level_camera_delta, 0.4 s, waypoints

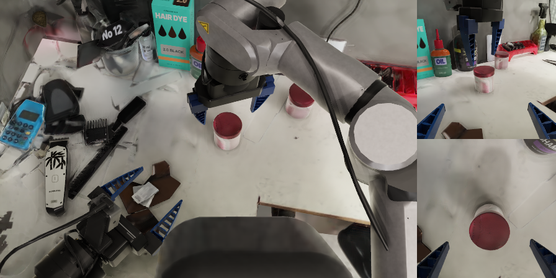R 49 757 483, -2 100 5, 96 0 29, 92. L -77 762 331, 66 0 75, 75 -1 -66, 90. Camera 857, 1 87 49, 100 -1 0

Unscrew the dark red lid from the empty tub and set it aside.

R501530501496503499482 L500500500500500500499
